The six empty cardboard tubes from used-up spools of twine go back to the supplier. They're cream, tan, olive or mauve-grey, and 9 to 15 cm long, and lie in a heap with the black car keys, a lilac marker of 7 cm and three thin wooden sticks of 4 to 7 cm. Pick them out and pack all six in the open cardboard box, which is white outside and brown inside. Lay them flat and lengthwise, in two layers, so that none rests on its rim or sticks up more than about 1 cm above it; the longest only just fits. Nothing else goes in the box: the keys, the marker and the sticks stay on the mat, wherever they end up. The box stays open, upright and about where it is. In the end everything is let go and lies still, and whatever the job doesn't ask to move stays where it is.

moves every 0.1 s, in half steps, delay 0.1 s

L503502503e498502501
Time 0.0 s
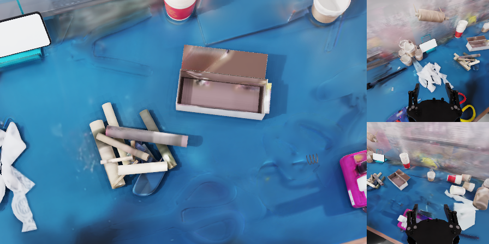C576 R610682301455557569584501554070e620676184 L397684260517559578597502477070e430666142

L508508509501502497500e494508507
L522518521500506494500e488518514
L533526532501510491500e482526523
L546530541501514491500e478534529
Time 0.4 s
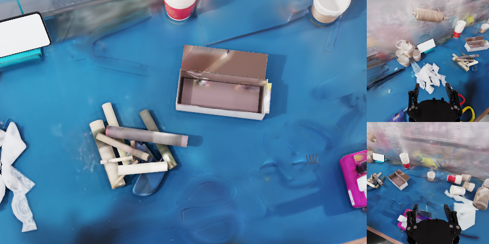C576 R610682301455557569584501554070e620676184 L401687264522559578596498474070e428669145

L558534549500518489500e473538538
L572534557500522489500e467540546
L580536562500524489500e466542553
L589534562499526492500e462540559
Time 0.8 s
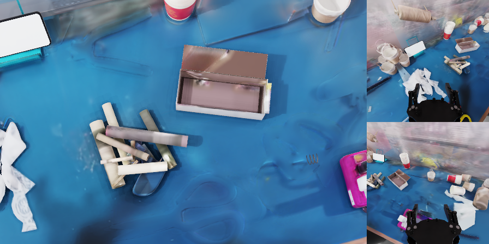C576 R610682301455557569584501554070e620676184 L415694274537557573591492460070e422677153

L597534559496530495500e460536565
L601532555495532498500e458530570
L602530550494532500500e459526574
L600530542493532505500e459518574
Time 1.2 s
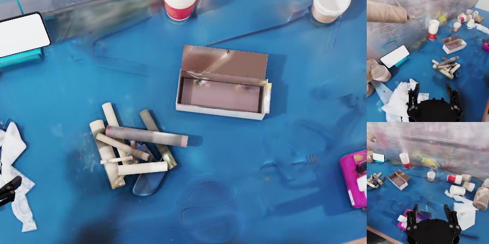C576 R610682301455557569584501554070e620676184 L434702285552560561581488443070e415683166

L595530534493532509500e459510574
L584534525493532514500e461504573
L572534517492530517500e464498569
L560536509493526518500e466492564
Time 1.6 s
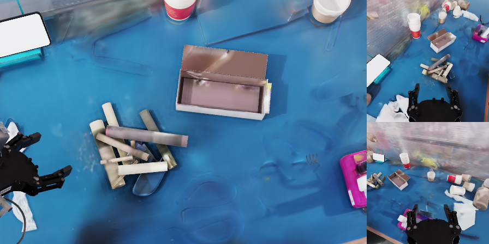C576 R610682301455557569584501554070e620676184 L450708290558566548569491429070e408684179

L547536504493524520500e468486559
L535536500491522521500e471484554
L523534499491518521500e475482550
L514530496493514520500e480482539
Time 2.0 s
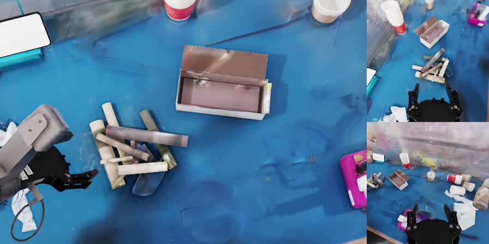C576 R610682301455557569584501554070e620676184 L458716290554577534558496419070e402682190

L507526495494512518500e483482531
L500522496497510514500e486484523
L497516497498506512500e489488515
L497510499499504507500e494492511
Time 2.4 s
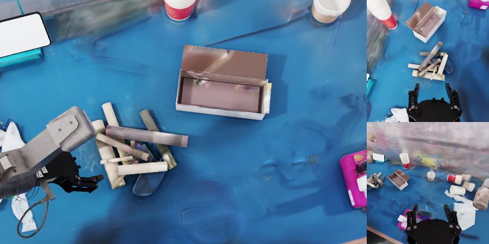C576 R610682301455557569584501554070e620676184 L460721289547584528551500414070e399679196

Le497496508
hold
hold
hold
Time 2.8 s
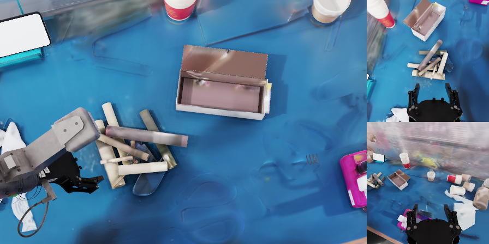C576 R610682301455557569584501554070e620676184 L460721289546585527551500414070e398678197

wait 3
L503500501e500500504
L513502501500504500500e499500513
L527502502498510501500e496498526
L538504501499516503500e495494539
L542504502500520504500e494490548
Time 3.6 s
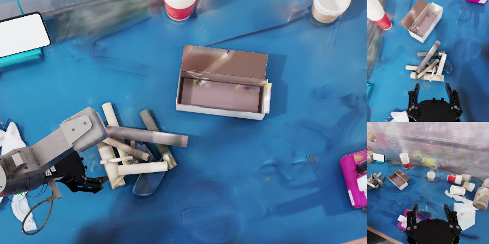C576 R610682301455557569584501554070e620676184 L464722289547585523545500411070e398677201

L544508501498522505500e493486555
L540510498497524508500e493480560
L533514497497524512500e493474560
L526516495497524514500e492470558
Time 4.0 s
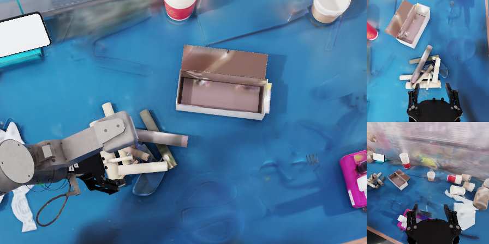C576 R610682301455557569584501554070e620676184 L471724289545588515532500405070e396674210

L515516494497522514500e492466553
L504516494497520514500e493464546
L496516495496516517500e496466541
L490514496497512514500e497470534
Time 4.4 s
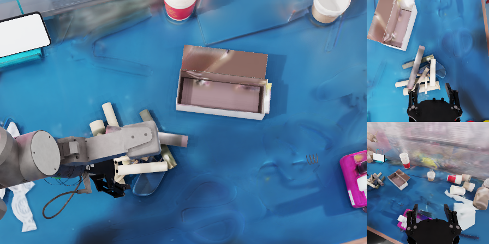C576 R610682301455557569584501554070e620676184 L473728287537592507518500402070e395668220

L490510498498510512500e497476523
L493506499499506507500e497484514
Le499494507
hold
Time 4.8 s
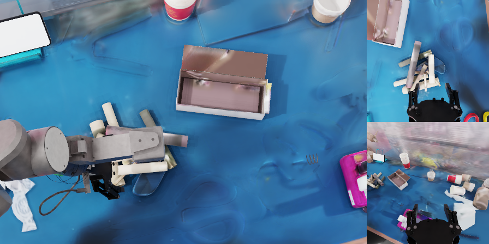C576 R610682301455557569584501554070e620676184 L471730286531595504513500401070e394663224

hold
hold
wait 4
L500500500500500500460
L500500500500500500460
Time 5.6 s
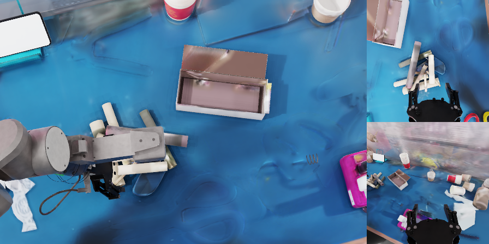C576 R610682301455557569584501554070e620676184 L471730286531595504513500401058e394663225

L500500500500500500467
L500500500500500500486
hold
hold
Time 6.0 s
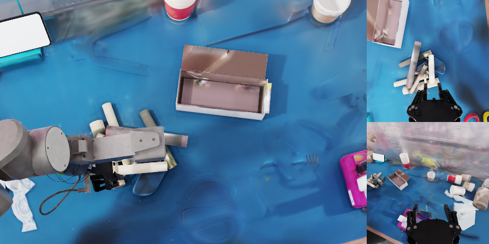C576 R610682301455557569584501554070e620676184 L471730286531595504513500401026e394663225

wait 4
L499506498
L499510498
L499510498
L501510497
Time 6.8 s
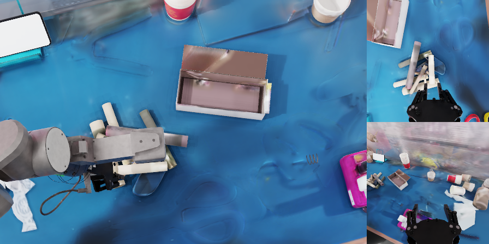C576 R610682301455557569584501554070e620676184 L471731286531595504513500401026e394664224

L502510499e498488505
L502512499e497486508
L498510501
L500508500
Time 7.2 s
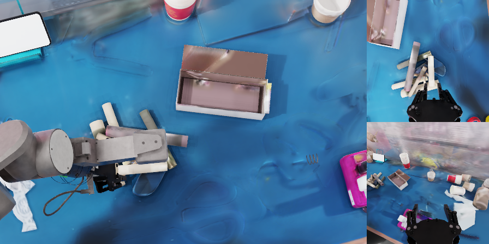C576 R610682301455557569584501554070e620676184 L472733286531595504512500401026e394663225

L500508500
L502508499
L502508499
L502508499
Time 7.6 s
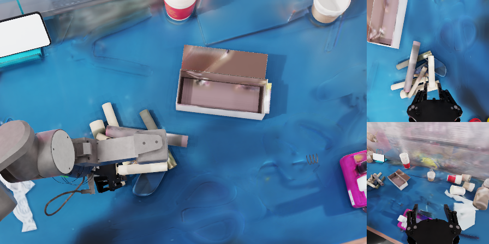C576 R610682301455557569584501554070e620676184 L472734286531595504513500401026e395663226

L502508499e498490505
L502508499e498490505
L498508501
L498508501
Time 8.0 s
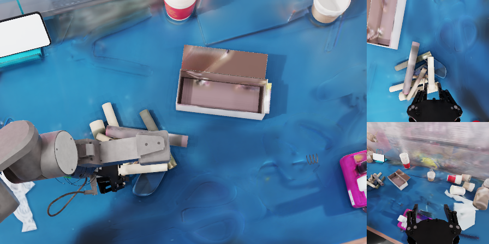C576 R610682301455557569584501554070e620676184 L473736286531595504513500401026e395662226

L502506499
L502508499
L502506499
L500504500
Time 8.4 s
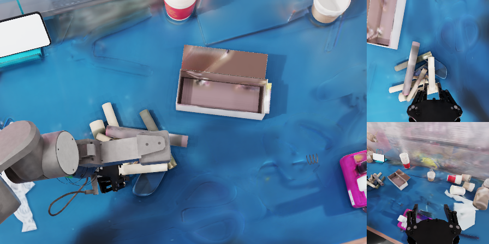C576 R610682301455557569584501554070e620676184 L473737286531595504513500401026e395662227

hold
hold
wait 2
L499502498500500500484
L500502500500500500484
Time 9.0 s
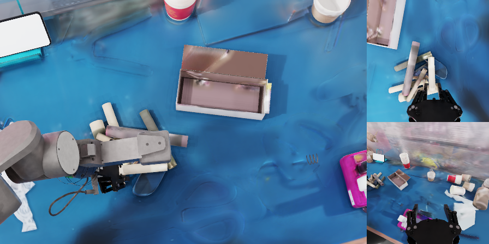C576 R610682301455557569584501554070e620676184 L473737287531595504513500401023e395663227

L500500500500500500490
L500500500500500500494
L500500500500500500494
L500500500500500500494
L500488500500500500504
L500476500
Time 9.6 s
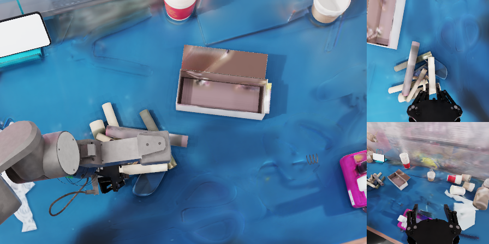C576 R610682301455557569584501554070e620676184 L473737286531595504513500401016e395662227

L500468500
L499466503
L499466503
L499466503
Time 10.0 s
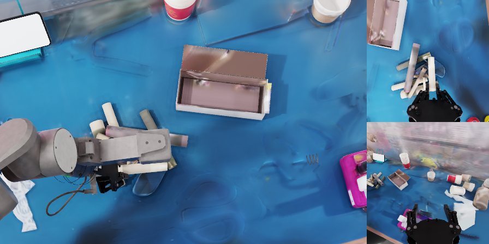C576 R610682301455557569584501554070e620676184 L473731286531595503512499401016e394660227

L499466503
L499466503e493472505
L499476503e493474505
L496490502
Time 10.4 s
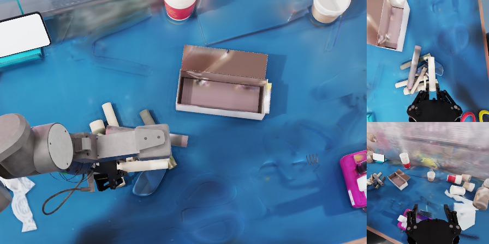C576 R610682301455557569584501554070e620676184 L473726286532595503512499401016e394657228

hold
hold
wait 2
L502500506e502500504
L510504519501502497500e507504517
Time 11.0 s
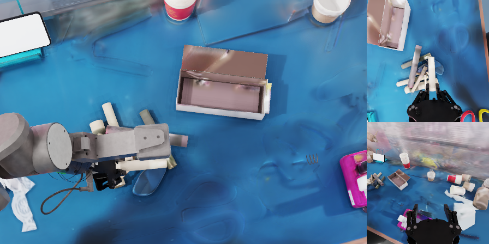C576 R610682301455557569584501554070e620676184 L473725286531595504512500401016e394656229

L523508540500506494500e517510534
L537510556499508492500e528514551
L549512569498508490500e538516564
L559514577499512487500e547516571
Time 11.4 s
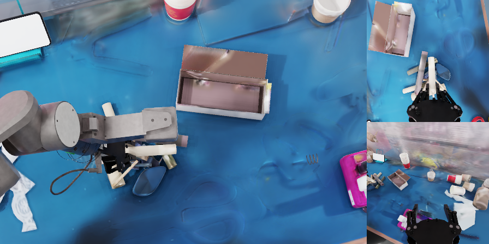C576 R610682301455557569584501554070e620676184 L479726295536593502508499400016e398658236

L565514581500512489500e556514576
L569512581500512489500e565512577
L573510575500514489500e571508574
L573510571501514491500e575504568
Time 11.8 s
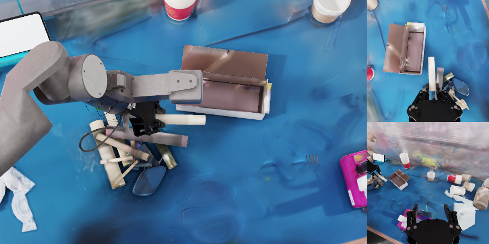C576 R610682301455557569584501554070e620676184 L494729312544590498498498400016e411661251

L570508562501512493500e573502560
L564504553500510496500e569500551
L552502541500510496500e560498540
L541500530501508497500e547496528
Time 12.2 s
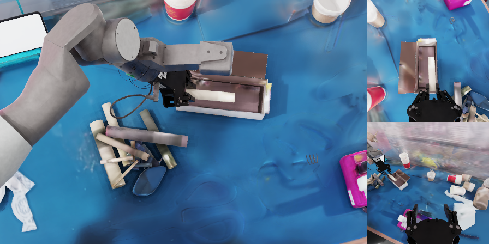C576 R610682301455557569584501554070e620676184 L505730322547588495490499400016e422661261

L523502518e529498516
L512500508e511500506
hold
hold
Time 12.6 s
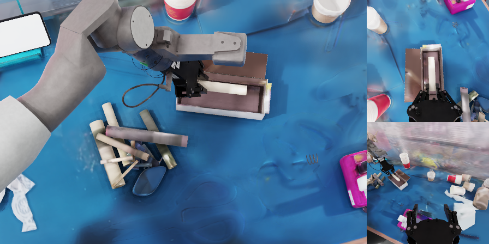C576 R610682301455557569584501554070e620676184 L509730325548588494488499401016e427661264

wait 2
L502506499
L502514499
L502514499
L502516499
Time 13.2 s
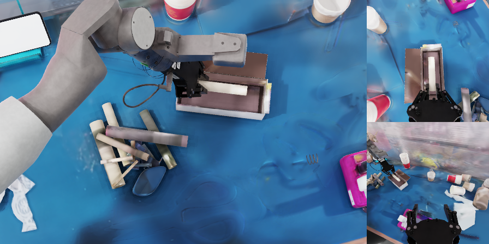C576 R610682301455557569584501554070e620676184 L510731325548588494488500401016e428661264

L502516499
L499516498e497488503
L499514498e497486503
L494512500
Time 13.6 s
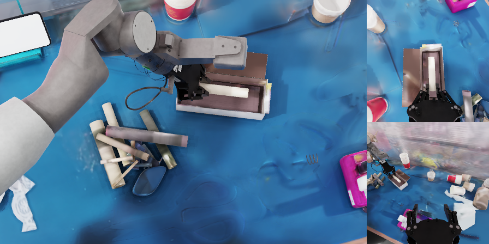C576 R610682301455557569584501554070e620676184 L510734325548587494488499401016e428661265

L498510501
L502508499
L502510499
L501510497
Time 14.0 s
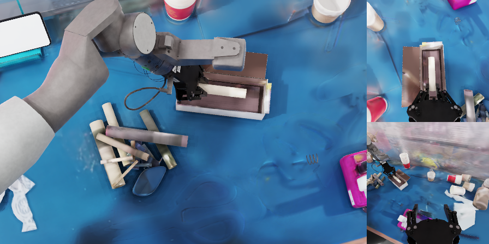C576 R610682301455557569584501554070e620676184 L510736325548588494488500401016e428661265

L499510498e499490503
L499510498e499488503
L496508502
L498506501
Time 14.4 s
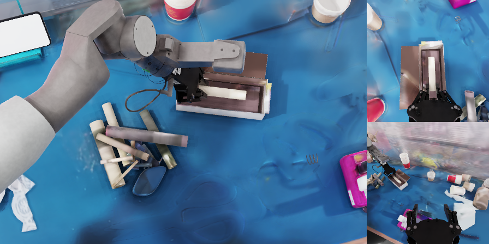C576 R610682301455557569584501554070e620676184 L510738325548588494488499401016e429660265

L500506500
L500508500
L502510499
L502510499
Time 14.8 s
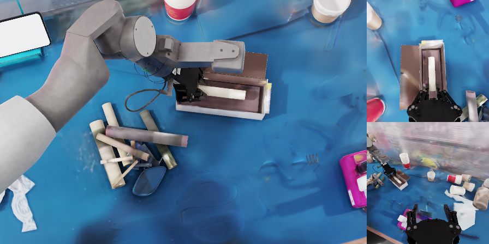C576 R610682301455557569584501554070e620676184 L510739325548588494488500401016e429660265

L499506498
L499504498
hold
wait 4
L500500500501500497514
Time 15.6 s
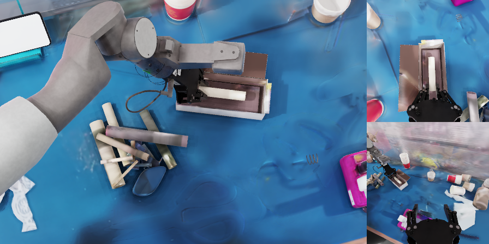C576 R610682301455557569584501554070e620676184 L510739325548588494488500401016e429660265

L500500500501500497506
hold
hold
hold
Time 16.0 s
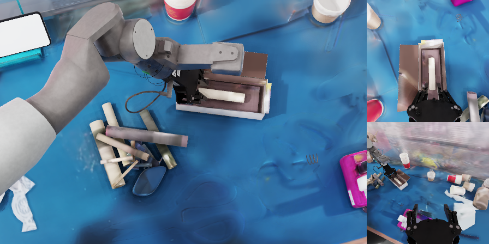C576 R610682301455557569584501554070e620676184 L510740325548587494488500401023e429661265

hold
L500488500
L500476500
L501468502
L499466503
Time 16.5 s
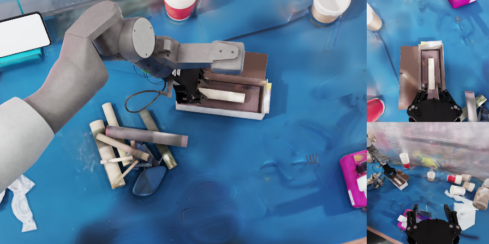C576 R610682301455557569584501554070e620676184 L510737325549587494488500401023e428660265

L499468503
L499468503
L500472500e496474506
L500484500e498480505
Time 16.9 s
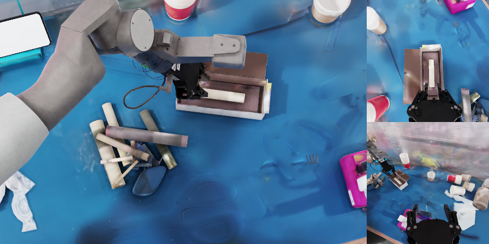C576 R610682301455557569584501554070e620676184 L510731325549587494488500401023e427657265

L494498502
hold
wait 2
L494502496501500502500e497496499
L485502485500500506500e484490494
